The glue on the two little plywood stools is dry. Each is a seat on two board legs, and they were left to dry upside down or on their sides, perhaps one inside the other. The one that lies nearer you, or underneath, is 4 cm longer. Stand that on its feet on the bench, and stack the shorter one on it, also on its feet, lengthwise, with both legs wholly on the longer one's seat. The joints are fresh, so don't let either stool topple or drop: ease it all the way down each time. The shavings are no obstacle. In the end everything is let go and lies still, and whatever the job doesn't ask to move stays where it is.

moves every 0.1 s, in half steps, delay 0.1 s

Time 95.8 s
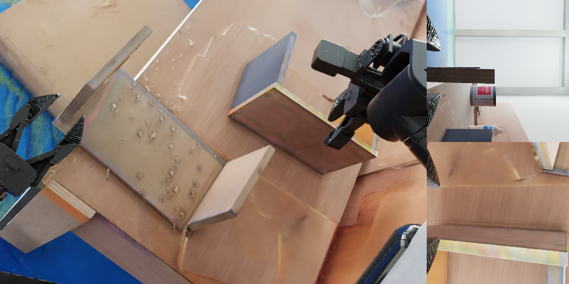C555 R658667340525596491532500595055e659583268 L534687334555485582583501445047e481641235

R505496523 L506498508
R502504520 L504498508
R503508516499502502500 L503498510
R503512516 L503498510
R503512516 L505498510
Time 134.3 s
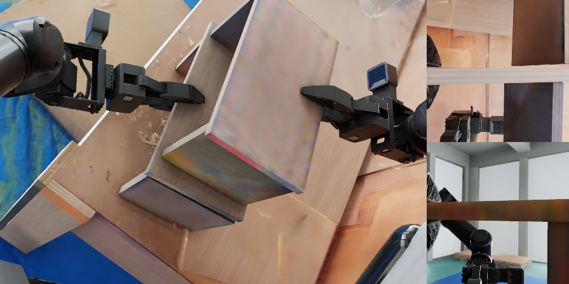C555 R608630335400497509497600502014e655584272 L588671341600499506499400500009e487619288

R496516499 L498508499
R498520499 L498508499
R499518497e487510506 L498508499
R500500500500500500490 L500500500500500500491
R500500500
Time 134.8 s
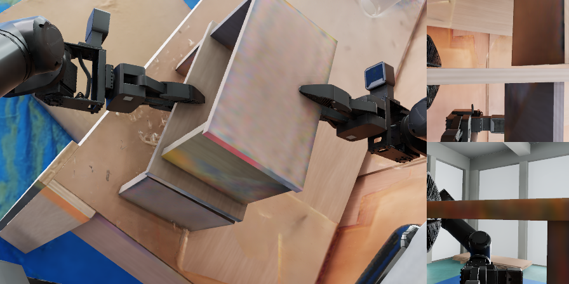C555 R607630335401495509496600502015e654586272 L588671341600499506499400500009e487619288

hold
hold
R500502500500500500540 L500500500500500500540
R500502500500500500540 L500500500500500500540
R500504500501500498535 L499502502502500501540
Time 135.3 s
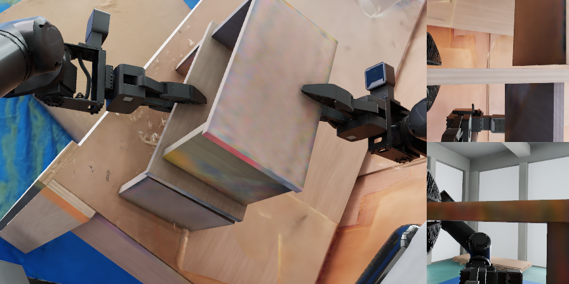C555 R607629336401494510494600503029e654586272 L588671340600498506498400501023e487619288

R501514496498500495516 L499500504502500501522
R501510496499500497505 L501498504500498500510
R501506498 L501496503
R501504498 L499496504
R501504498 L497500503
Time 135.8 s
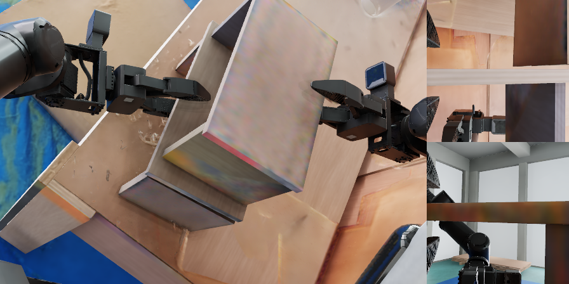C555 R607629336401495510495600503055e654586272 L588672340600499506499400500055e487619288

hold
R511504504498502499500 L489498500
R522504510500506500500 L477500500
R525504513501510498500 L468502500
R528502512500510500500 L470502496
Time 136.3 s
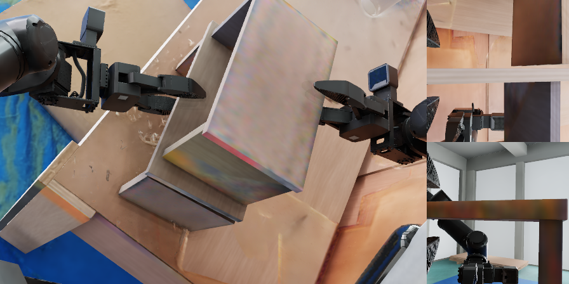C555 R610630337401496512496600503055e653586272 L585671341600499506499400500055e485619288

R528498512499508502500 L472500496
R523502512500508500500 L472502496
R519502511501506498500 L476502496
R514500507 L485502495
R511500506500504500500 L487502495
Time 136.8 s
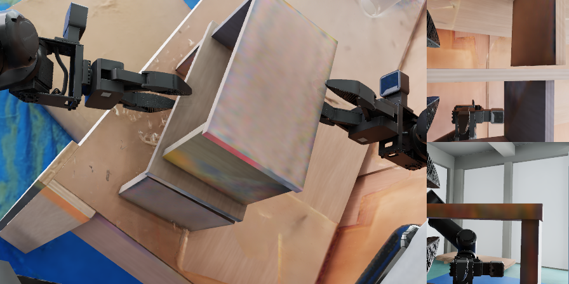C555 R616630339402495519496600503055e653587272 L579671341600499507499400500055e480619287

R513502506500506500500 L484502497
R516500508500506500500 L482504496
R514498507499506502500 L485504495
R511502506 L485504495
R511500506500504500500 L487502495
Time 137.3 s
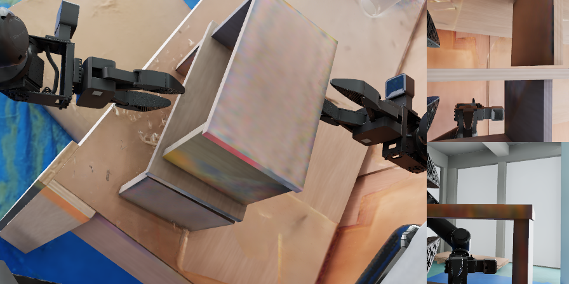C555 R619630341403496523496600503055e652588273 L575671340600498507498400500055e478618286

R510498508 L487504495
R508498507 L489504494
R509500505499502502500 L491504495
R509500505 L491504495
R509500505499502502500 L489504494
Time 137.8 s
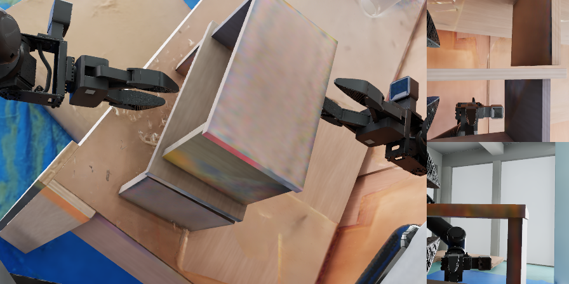C555 R621631342403496526497600503055e651589273 L573671340600498507498400500055e476618286

R510498508 L489504494
R511498506499502502500 L489504494
R509498505 L491504495
R509500505 L491504495
R511498506501500503500 L489504494
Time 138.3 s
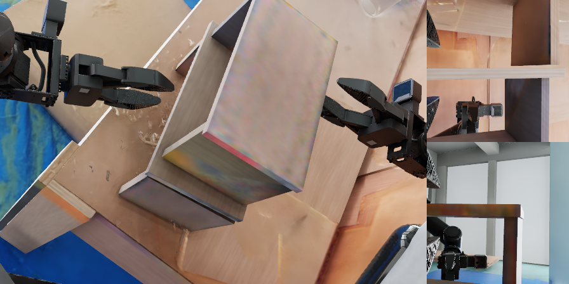C555 R623631342404496528497600503055e651589272 L570671340600498507498400500055e475618286

R512498508501502503500 L489504494
R509500505 L493504495
R503500503 L498504495
L498504495
L499504496
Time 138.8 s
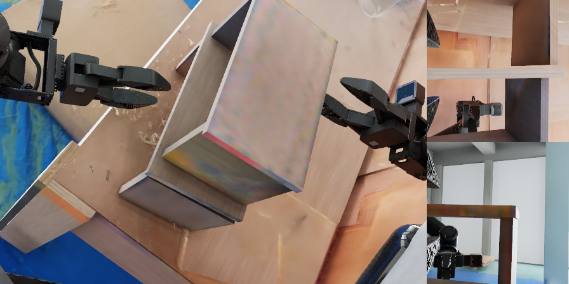C555 R625631343405496531497600504055e651590272 L569671340600498507498400500055e474618286

L499504496
L499504496
L501502496
L501502498
hold
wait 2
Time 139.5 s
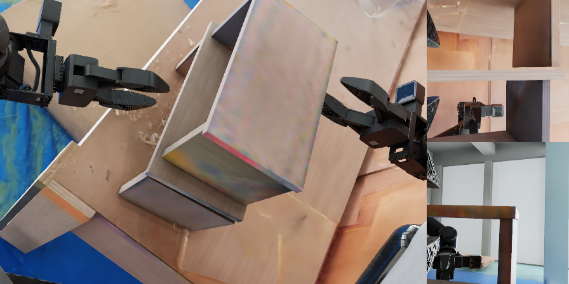C555 R625631343405496531497600504055e651590272 L569672339600499506499400500055e474618285

hold
hold
hold
hold
hold
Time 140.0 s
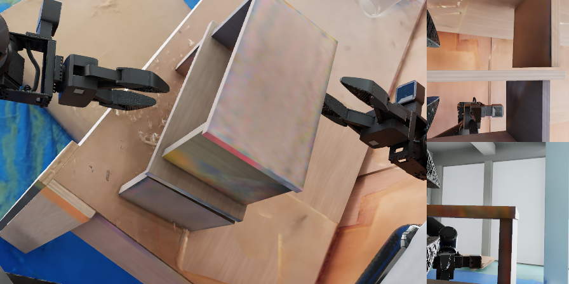C555 R625631343405496531497600504055e651590272 L569672339600499506499400500055e474618285

hold
hold
hold
hold
hold
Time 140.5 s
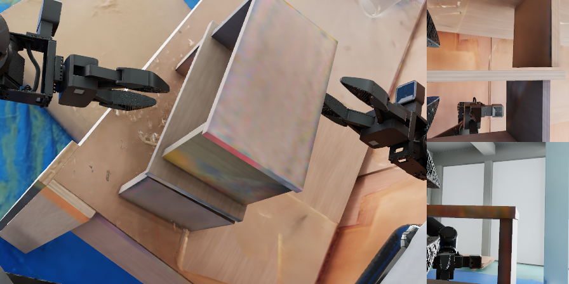C555 R625631343405496531497600504055e651590272 L569672339600499506499400500055e474618285

done
